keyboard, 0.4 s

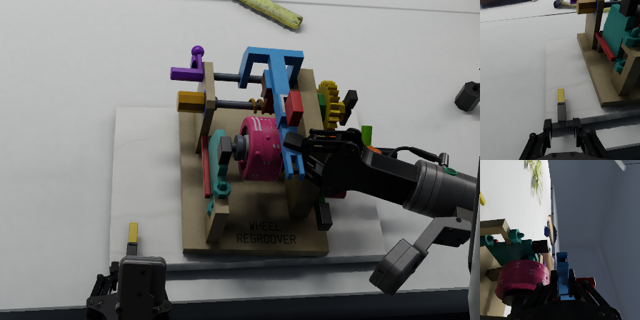R 167 571 429, -96 2 27, 0 -100 7, 12. L 9 711 329, -3 37 93, 100 2 3, 29. Camera 750, 16 81 57, 98 -19 0

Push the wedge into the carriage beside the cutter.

R> x12 L> f8 w21 x29
